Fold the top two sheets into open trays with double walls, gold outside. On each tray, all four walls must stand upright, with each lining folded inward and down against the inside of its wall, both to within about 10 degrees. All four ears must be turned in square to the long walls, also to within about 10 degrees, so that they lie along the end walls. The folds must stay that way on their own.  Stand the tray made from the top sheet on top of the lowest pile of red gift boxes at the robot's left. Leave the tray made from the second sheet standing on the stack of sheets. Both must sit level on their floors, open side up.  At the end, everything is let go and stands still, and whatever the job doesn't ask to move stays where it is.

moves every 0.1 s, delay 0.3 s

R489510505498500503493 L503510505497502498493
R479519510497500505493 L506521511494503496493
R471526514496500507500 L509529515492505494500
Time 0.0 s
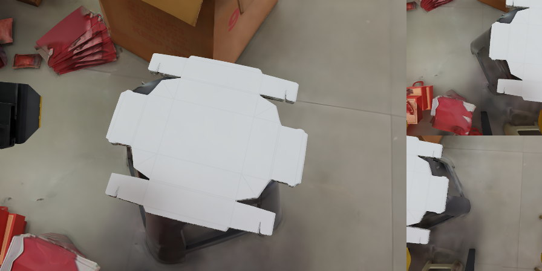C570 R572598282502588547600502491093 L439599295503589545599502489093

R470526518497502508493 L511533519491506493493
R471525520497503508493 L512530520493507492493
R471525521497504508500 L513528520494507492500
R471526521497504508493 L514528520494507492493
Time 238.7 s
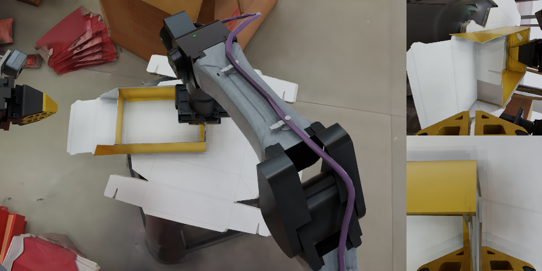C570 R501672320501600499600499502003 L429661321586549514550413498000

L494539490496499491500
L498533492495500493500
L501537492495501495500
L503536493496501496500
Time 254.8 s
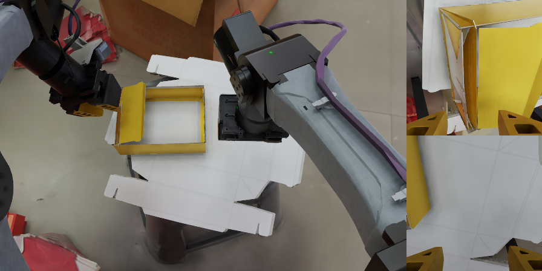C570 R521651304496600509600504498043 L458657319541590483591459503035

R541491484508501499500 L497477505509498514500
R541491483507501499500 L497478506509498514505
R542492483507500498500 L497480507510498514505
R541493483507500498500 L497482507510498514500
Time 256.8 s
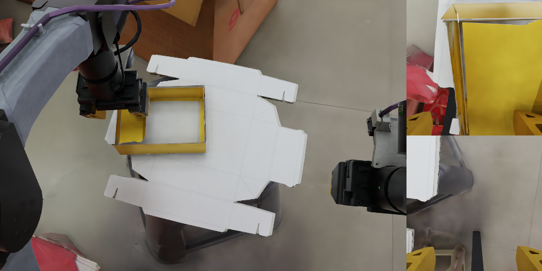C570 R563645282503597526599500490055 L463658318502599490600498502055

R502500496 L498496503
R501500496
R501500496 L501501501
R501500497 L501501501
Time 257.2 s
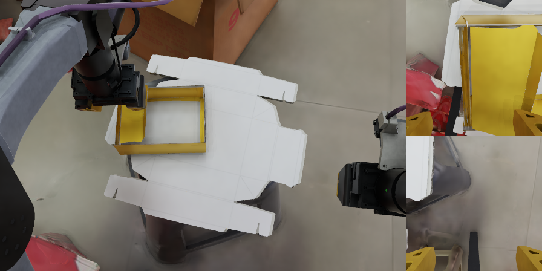C570 R564645281503596526600499490055 L462653319500600497600501502055

L501501501
L501501501
L501501501
L501501501
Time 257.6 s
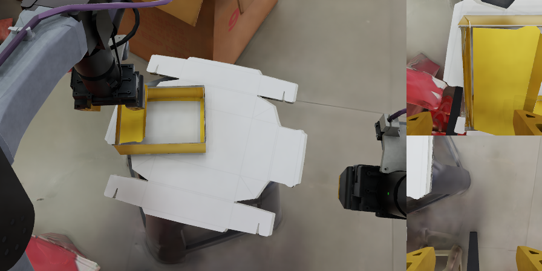C570 R565645280503596527600500491055 L462653319499600497600501503055

L501501501
L501501501
L501501501
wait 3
L501502500
L501502500
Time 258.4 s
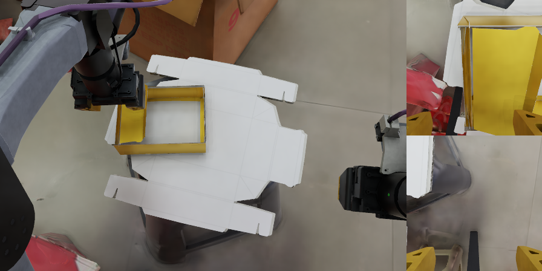C570 R565645280502596527600500491055 L462653319499600498600501503055

L500502500
L500502500
L500503499
L500503499
L500502499
hold
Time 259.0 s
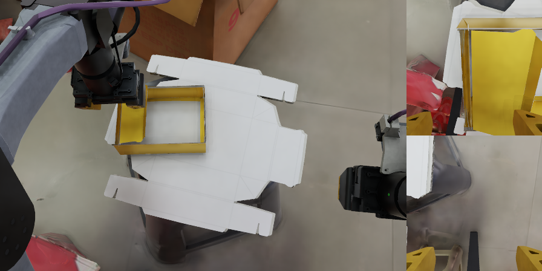C570 R565645280502596527600500491055 L462653320499600498600501502055

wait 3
L501510499500500500505
L502519499500500500505
L502527499
L501533497
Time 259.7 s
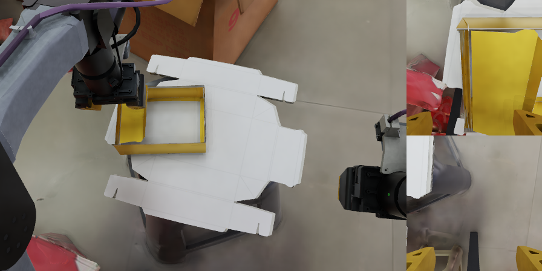C570 R565645280502596527600500491055 L462654320499600498600501502057

L501532498
L501529499
L501524500
L501521500
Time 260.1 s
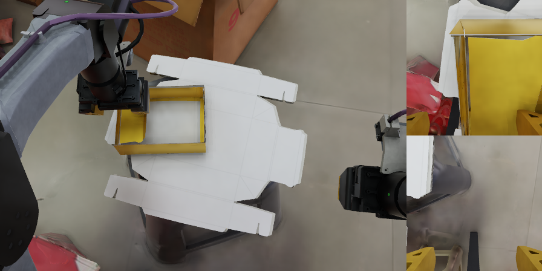C570 R565645280502596527600500491055 L462661319499600497600501502060

L502519499
L502517497
L502516497
L501516496
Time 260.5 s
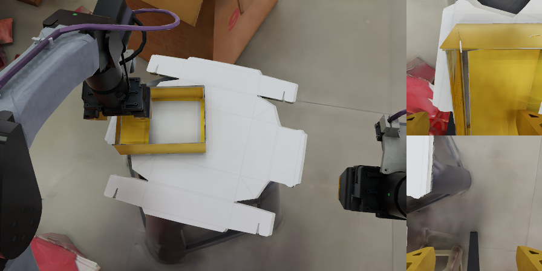C570 R565645280502596527600500491055 L462666320499600498600501502060

L501516496
L501516495
L501513495
L500510494
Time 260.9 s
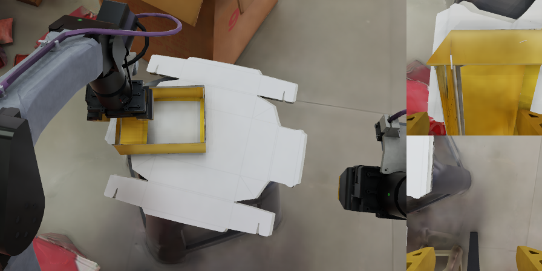C570 R565645280502596527600500491055 L463669320499600498600501502060

L500508494
L500508494
L500507494
L500507494
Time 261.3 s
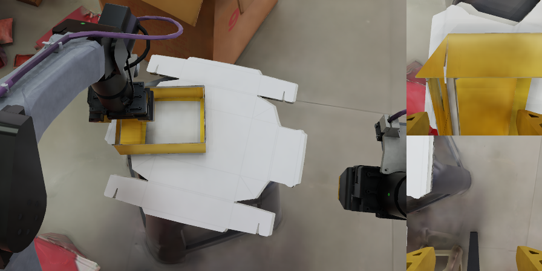C570 R565645280502596527600500491055 L463670320499600499600501502060

L500506494
L500504496
L500502497
hold
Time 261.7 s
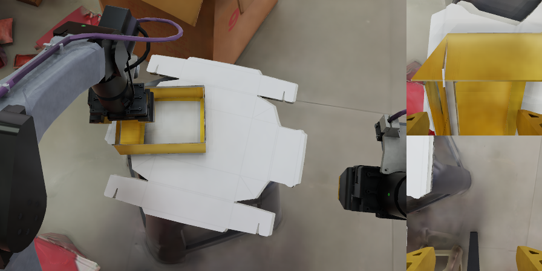C570 R565645280502596527600500491055 L463672320499600498600501502060

hold
L496500499500500500485
L493500499500500500485
L491500499500500500492
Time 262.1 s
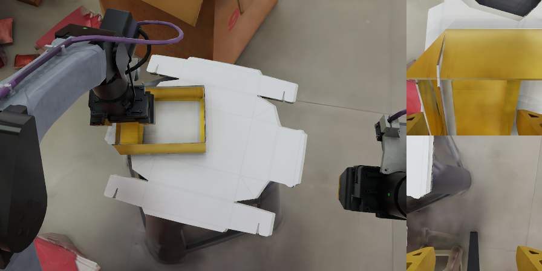C570 R565645280502596527600500491055 L463672319499600498600501503060

L492498501
L491497501501501500481
L488497501501501500481
L488496501501501500490
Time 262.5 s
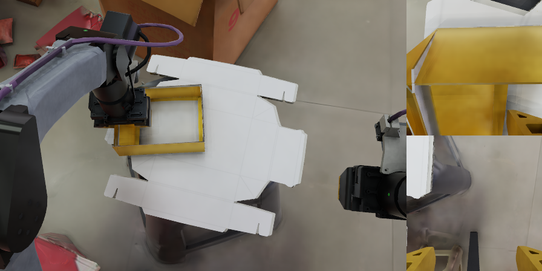C570 R565645280502596527600500491055 L463673319499600497600501503045

L489495503501501500483
L492494503502502500483
L493494503502502500480
L494494503502502500489
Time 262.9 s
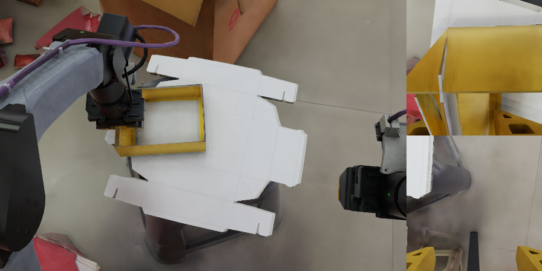C570 R565645280502596527600500491055 L461674318499600496600501504019

L495494503
L495494503
L495494503
L496494503
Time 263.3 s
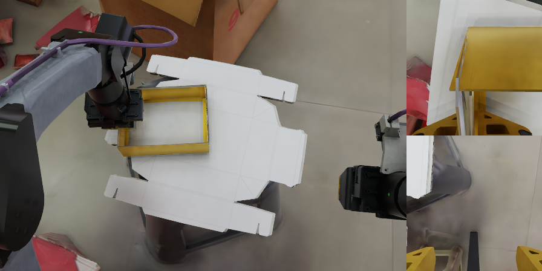C570 R565645280502596527600500491055 L461674318499600496600501504003

L497494503
L499494502
L501494502
L501494502
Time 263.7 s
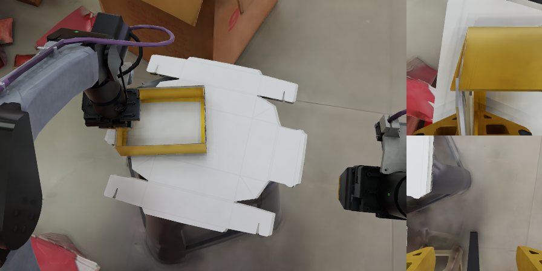C570 R565645280502596527600500491055 L460674318499600496600501502003

L501494502
L501495502
L501496501
hold
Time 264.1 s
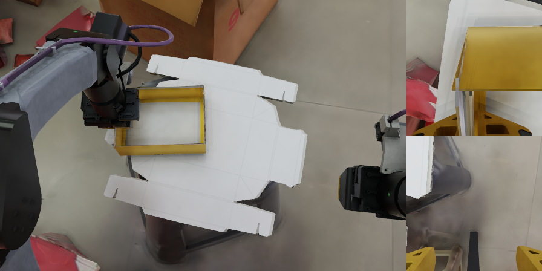C570 R565645280502596527600500491055 L460673318499600497600501502003

hold
hold
hold
L493490500
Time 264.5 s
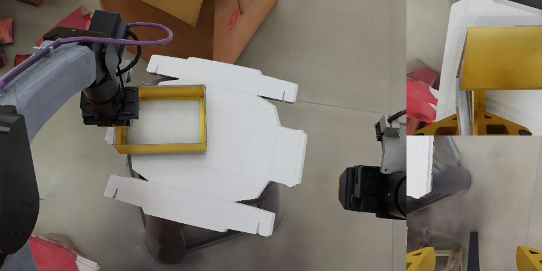C570 R565645280502596527600500491055 L459672319499600498600501502003

L486480499
L478474496499492500497
L472470494499485500497
L468475491498479500497
L467480489497476500497
L466486487497474500497
L466491485496473499497
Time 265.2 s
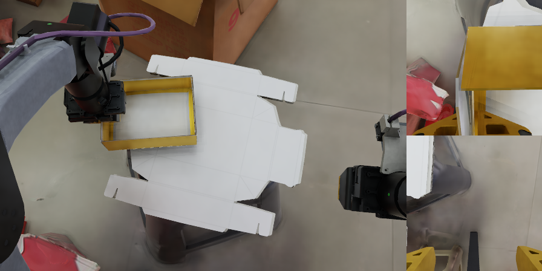C570 R565645280502596527600500491055 L452665319500600500599500512003

L466494483496473499497
L466498480496473499497
L467501478495472499497
L468502479495472499497
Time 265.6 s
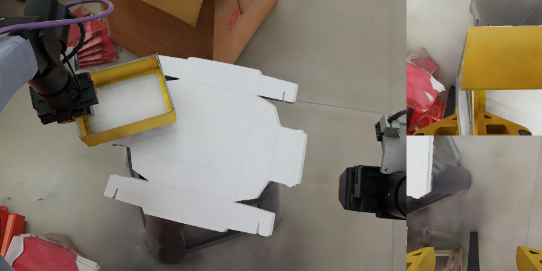C570 R565645280502596527600500491055 L440661318500600502593500536003

L468502480496472499497
L468504479496473499497
L468505478496473499497
L469507479497473499497
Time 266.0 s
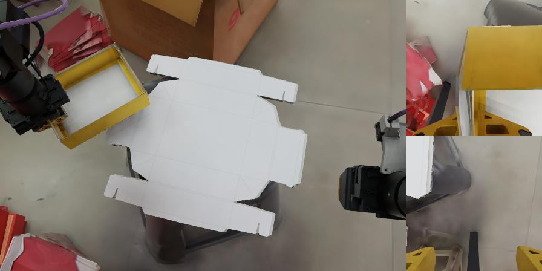C570 R565645280502596527600500491055 L429661314500600501581500559003

L470508480498473499497
L470509481499472499497
L469510484500472500497
L469510486501472500497
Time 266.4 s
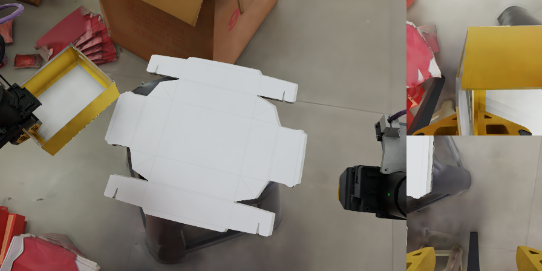C570 R565645280502596527600500491055 L418662308501600497563502578003

L470512486501473500497
L471513485501473500497
L471515484501473500497
L471516484501473500497
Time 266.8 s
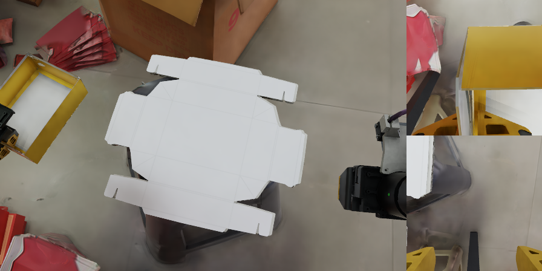C570 R565645280502596527600500491055 L408665302501600497540502592003

L472517484500472500497
L472519484500472500497
L473521483500472499497
L474525481499473499497
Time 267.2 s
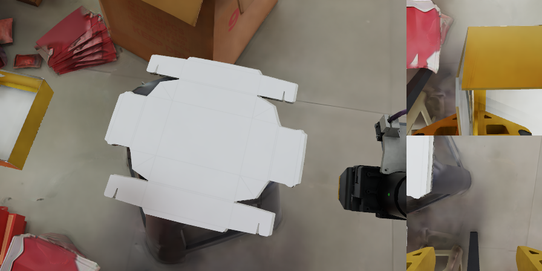C570 R565645280502596527600500491055 L398668297501600498515502599003

L475528480498473498497
L476531480498473497497
L477534479498472497497
L477535479498472497497
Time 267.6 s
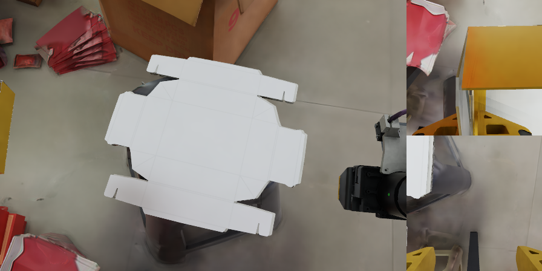C570 R565645280502596527600500491055 L389670292500600501489499599003

L477535480498472497497
L478535480498473497497
L478536480498472497497
L478536481498472497497
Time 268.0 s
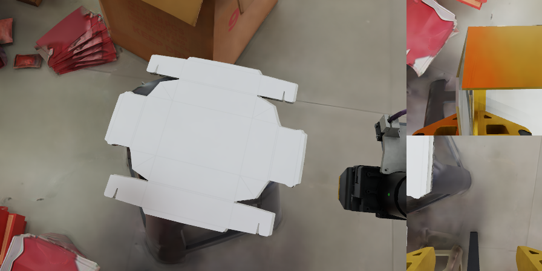C570 R565645280502596527600500491055 L380676286500600501464500593003

L479537481498472497497
L478537482499472497497
L476537485499472498497
L475538487500472498497
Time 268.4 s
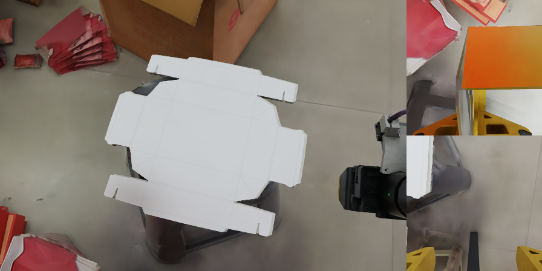C570 R565645280502596527600500491055 L373683280501600500441501581003

L475540491500472499497
L477541493500472499497
L481543496500472499497
L483545497500471499497
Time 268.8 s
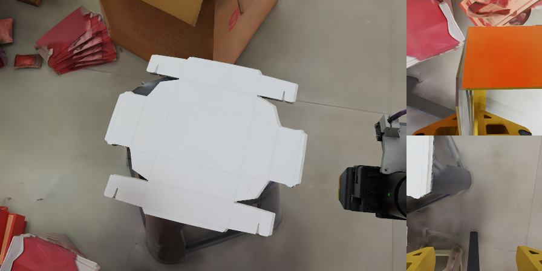C570 R565645280502596527600500491055 L366692274502600500422502563003

L487544499500472499497
L489542500500474499497
L492537500500478499497
L494528500500484499497
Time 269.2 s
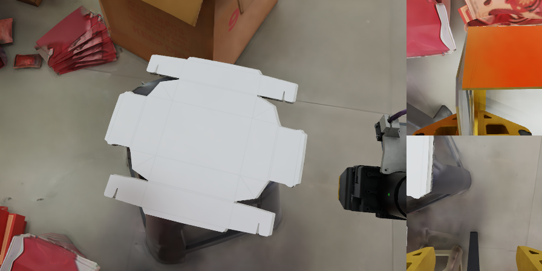C570 R565645280502596527600500491055 L361702273502600500409502542003

L495526499500486499497
L496525498500487498497
L497527498499488498497
L500527497499488497497
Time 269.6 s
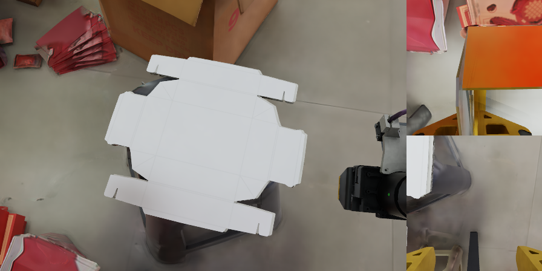C570 R565645280502596527600500491055 L359707274501600501404501528003

L501526497499489497497
L501526497499490497497
L500526497499490497497
L501524496499492497497
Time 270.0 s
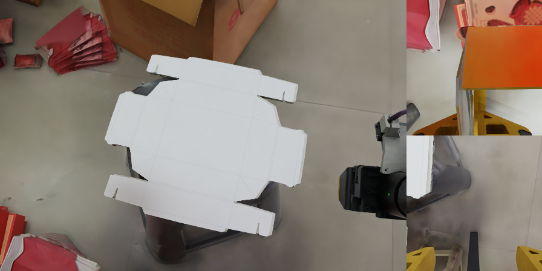C570 R565645280502596527600500491055 L357711274500600501402500520003

L502521496499493497497
L503518495499495497497
L504517496499496496497
L504517496499496496497
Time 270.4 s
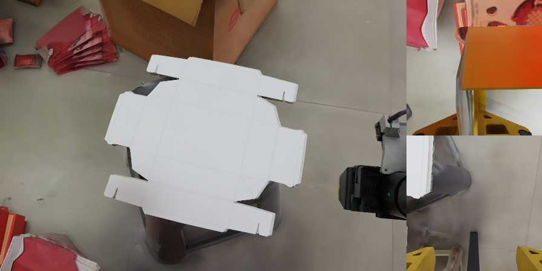C570 R565645280502596527600500491055 L356713274500600502401500514003

L505517496499496496497
L506516495498497496497
L506510497499498497497
L502504499
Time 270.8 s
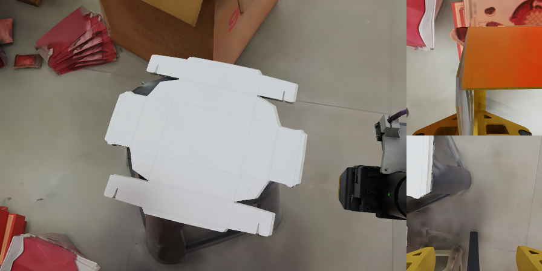C570 R565645280502596527600500491055 L356715274500600501401500512003

hold
hold
hold
hold
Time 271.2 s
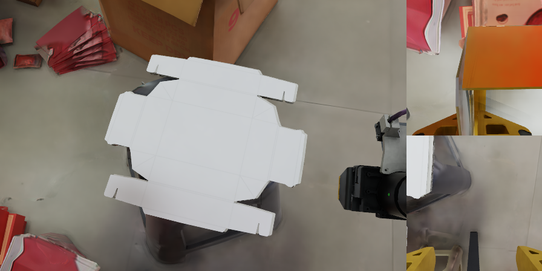C570 R565645280502596527600500491055 L357717273503600500401503510003

hold
L499514501
L497525501
L497532501
L499524499
L498518500
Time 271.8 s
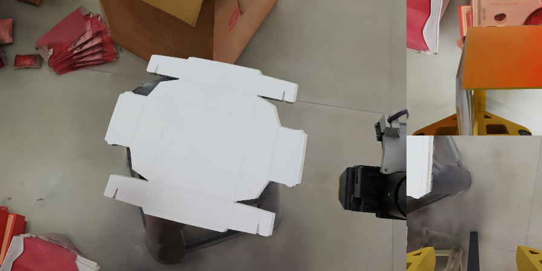C570 R565645280502596527600500491055 L356720273503600500401503510003

L495514502
L494515503
L498516502
L500514501
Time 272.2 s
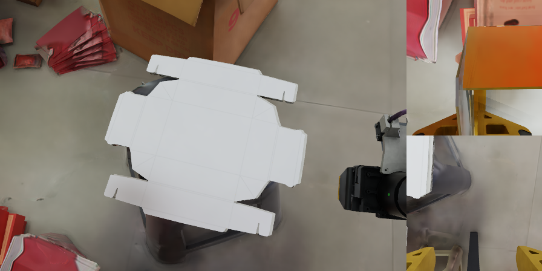C570 R565645280502596527600500491055 L357727273504600500401504510003

L499512501
L498511501
L498511501
L499511501
